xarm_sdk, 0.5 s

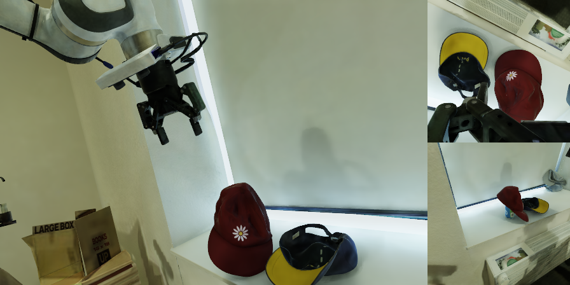R 416 -79 388, 23 5 -97, -14 99 2, 88. Camera 40 -449 354, 79 61 2, 59 -77 -25
arm.set_servo_cartesian([415.9, -79.5, 388.1, 178.7, 13.4, -172.0])
arm.set_gripper_position(850)

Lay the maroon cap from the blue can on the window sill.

arm.set_servo_cartesian([480.7, -58.7, 343.3, 174.1, 14.6, -172.0])
